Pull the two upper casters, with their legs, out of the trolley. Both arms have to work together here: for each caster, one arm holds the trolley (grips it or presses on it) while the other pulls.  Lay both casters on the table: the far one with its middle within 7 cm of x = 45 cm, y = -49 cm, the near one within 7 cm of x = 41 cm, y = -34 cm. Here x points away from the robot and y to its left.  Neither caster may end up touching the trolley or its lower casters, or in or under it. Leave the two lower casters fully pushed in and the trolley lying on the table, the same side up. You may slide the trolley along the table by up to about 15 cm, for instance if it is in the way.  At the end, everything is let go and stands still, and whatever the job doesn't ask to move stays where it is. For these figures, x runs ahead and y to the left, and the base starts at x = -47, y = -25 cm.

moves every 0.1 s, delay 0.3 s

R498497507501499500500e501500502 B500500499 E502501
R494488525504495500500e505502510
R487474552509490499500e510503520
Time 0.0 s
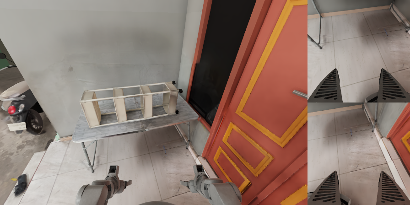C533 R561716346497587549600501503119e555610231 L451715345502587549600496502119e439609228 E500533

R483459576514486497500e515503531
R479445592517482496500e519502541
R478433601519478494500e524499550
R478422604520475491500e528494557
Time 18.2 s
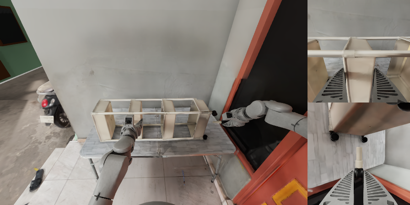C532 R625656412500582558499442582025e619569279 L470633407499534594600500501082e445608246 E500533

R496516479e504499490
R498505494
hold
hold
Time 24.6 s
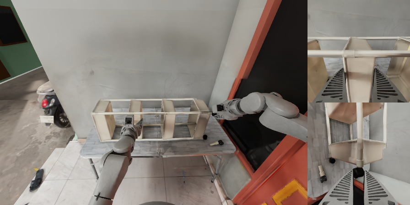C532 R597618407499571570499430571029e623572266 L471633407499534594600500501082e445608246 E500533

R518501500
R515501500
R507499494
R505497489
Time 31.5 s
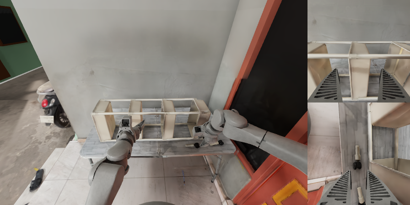C532 R578663389500593537499463593044e610580279 L470624394499534594600499501119e445608235 E500533

hold
hold
hold
hold
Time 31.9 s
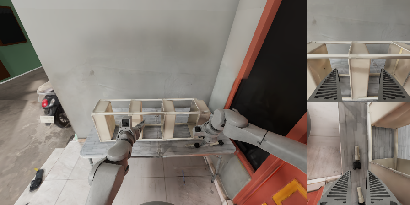C532 R578663389500593537499463593044e611580279 L470625394499534594600499501119e445608235 E500533

hold
hold
hold
hold
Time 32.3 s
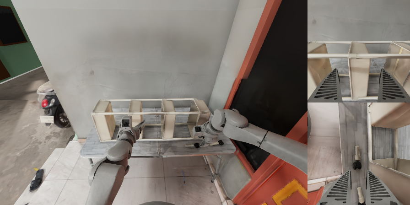C532 R578663388500593537499463593044e611580279 L471625394499534594600500501119e445608235 E500533

hold
hold
hold
hold
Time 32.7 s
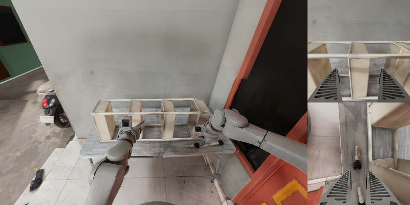C532 R578663388500593537499463593044e611580279 L471625394499534594600500501119e445608235 E500533

hold
hold
hold
hold
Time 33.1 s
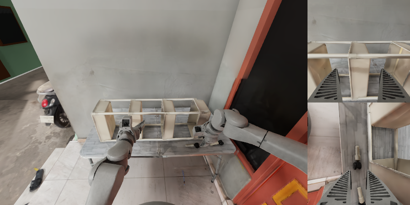C532 R578663388499593537499463593044e611580279 L471625394499534594600500501119e445608235 E500533

done
